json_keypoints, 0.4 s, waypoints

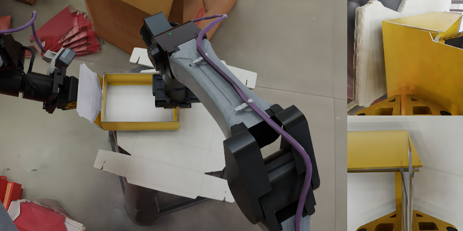R 393 28 24, -1 -1 -100, 12 -99 0, 3. L 377 223 52, 10 -84 -53, 10 -52 85, 0. Camera 118 7 700, 34 4 -94, 10 -99 0
{"right": {"points": [393.2, 28.7, 144.3, 391.2, 39.6, 24.2, 394.0, 16.7, 24.3]}, "left": {"points": [365.3, 324.2, 115.0, 377.8, 217.7, 60.2, 375.8, 228.0, 43.2]}}

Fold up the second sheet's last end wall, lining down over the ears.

{"right": {"points": [393.2, 28.6, 144.2, 391.5, 38.1, 24.2, 393.9, 18.2, 24.3]}, "left": {"points": [364.1, 323.9, 169.9, 378.6, 217.7, 115.1, 376.8, 228.1, 98.1]}}
